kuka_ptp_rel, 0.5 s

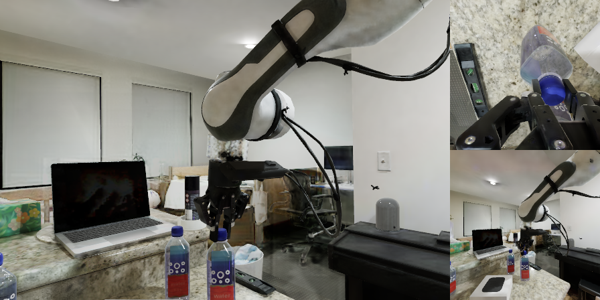R joints -1 -20 0 -145 -1 134 8, 461 -10 188, 15 -2 -99, 13 99 0, 30. Camera 23 399 365, 72 -70 1, -70 -72 -1

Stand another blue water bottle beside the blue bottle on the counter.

PTP_REL {A1 0.00, A2 0.89, A3 -0.01, A4 -1.00, A5 -0.04, A6 1.89, A7 0.03}
GRIP(0.1)
